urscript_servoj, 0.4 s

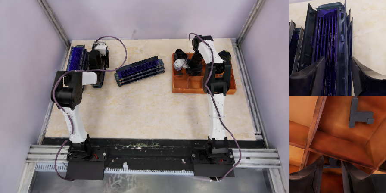R joints 5 144 129 -79 -14 -105, 478 -259 21, -10 24 -97, 94 33 -1, 31. L joints -5 117 63 35 -11 7, 552 293 81, 94 11 -33, 5 -98 -18, 44. Camera -184 -40 956, 48 6 -88, 3 -100 -6
servoj([0.0855, 2.5125, 2.2572, -1.3766, -0.2429, -1.8357]) # right
rq_move(166) # right
servoj([-0.0886, 2.0456, 1.1065, 0.6119, -0.1983, 0.1303]) # left
rq_move(128) # left

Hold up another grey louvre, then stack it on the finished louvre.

servoj([-0.0977, 2.0554, 1.1043, 0.6389, -0.2081, 0.1284]) # left
rq_move(126) # left
